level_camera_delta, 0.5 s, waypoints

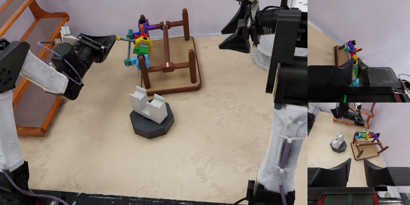R 114 447 621, -92 21 33, 27 -28 92, 42. L -233 532 812, 38 -10 92, 39 -88 -26, 14. Camera 701, -12 73 68, 99 16 0

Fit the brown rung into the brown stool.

R499503502497500503501 L498500502500499500486
